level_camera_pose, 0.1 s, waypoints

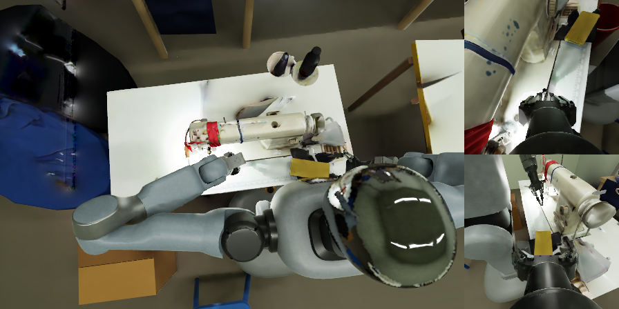R 371 1036 136, -66 75 9, 14 0 99, 94. L 15 1102 179, 29 92 26, 39 13 -91, 21. Camera 1136, -1 98 18, 100 1 0
R593759284434575509514500599094 L504776295529592526539513409021

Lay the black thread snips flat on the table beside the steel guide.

R593759284434575510514500599095 L506775293531592525539512408000
